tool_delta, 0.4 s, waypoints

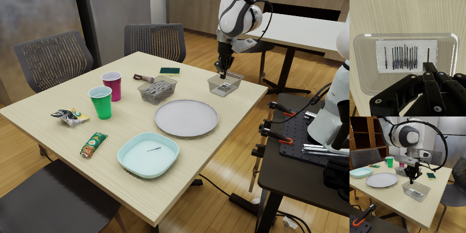R 226 495 1031, 1 100 -2, -69 0 -73, 3. Camera 583, 0 58 82, 100 1 0

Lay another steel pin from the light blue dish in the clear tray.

R488494538500497500497
